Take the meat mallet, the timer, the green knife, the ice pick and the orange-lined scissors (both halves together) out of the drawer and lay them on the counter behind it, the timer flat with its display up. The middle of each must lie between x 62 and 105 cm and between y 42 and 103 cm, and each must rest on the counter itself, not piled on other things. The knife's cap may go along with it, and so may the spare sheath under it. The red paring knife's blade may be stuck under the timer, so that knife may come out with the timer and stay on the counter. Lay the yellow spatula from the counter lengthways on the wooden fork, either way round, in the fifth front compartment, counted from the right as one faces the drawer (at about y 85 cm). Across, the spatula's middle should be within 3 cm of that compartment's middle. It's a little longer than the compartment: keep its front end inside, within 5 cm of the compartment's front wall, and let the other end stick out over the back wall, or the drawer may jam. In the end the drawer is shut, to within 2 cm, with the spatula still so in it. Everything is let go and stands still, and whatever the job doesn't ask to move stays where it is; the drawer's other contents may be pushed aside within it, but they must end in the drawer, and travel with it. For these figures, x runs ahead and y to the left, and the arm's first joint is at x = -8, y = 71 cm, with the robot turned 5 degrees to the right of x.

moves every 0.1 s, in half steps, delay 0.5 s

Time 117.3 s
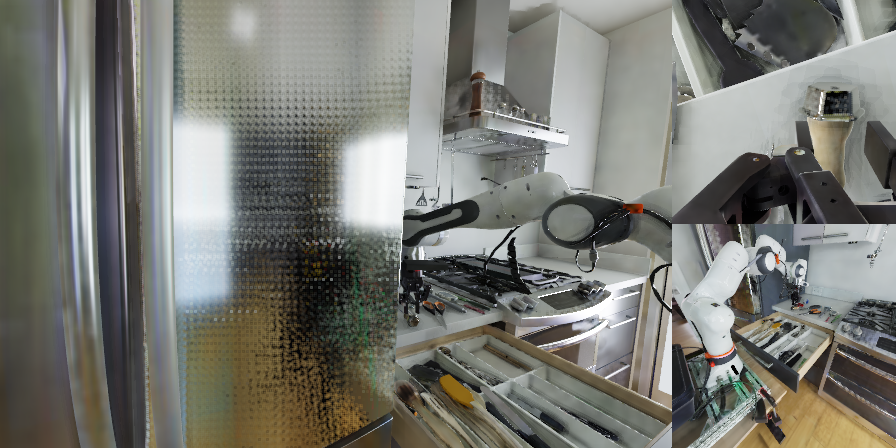C504 R567590476501599483401499488031e628501387

R576516469506494510500
R587512470506494510500
R573508477506494510500
R577504477506494510500
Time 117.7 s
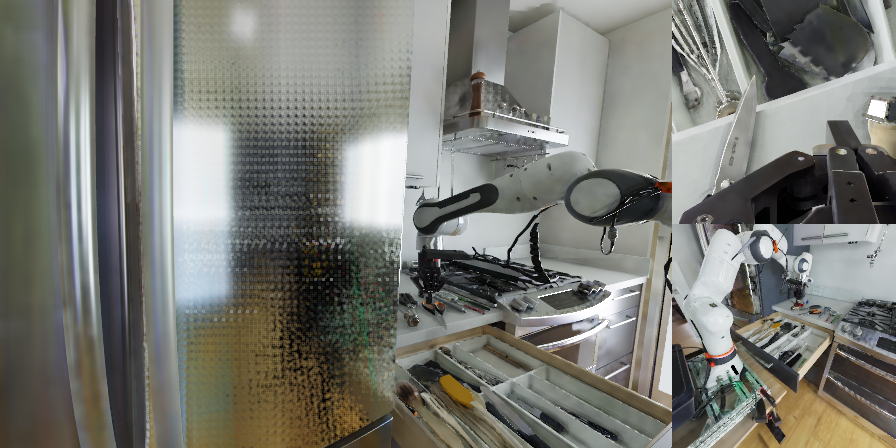C504 R582583474499598482401497488000e636490382

R580506478506494510500
R589508479506494510500
R574506485508494510500
R576506484508494510500
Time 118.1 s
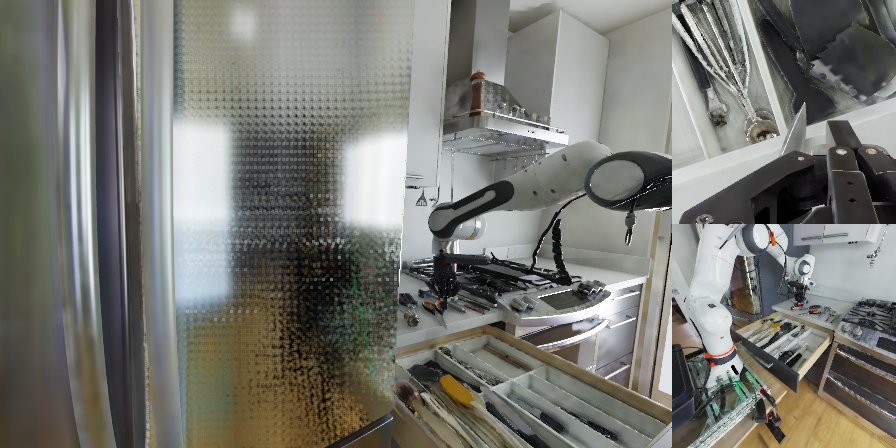C504 R593585470496598481401494486001e642483378

R577504483508494510500
R587506481509494511500
R571504488508494510500
R575504488508494510500
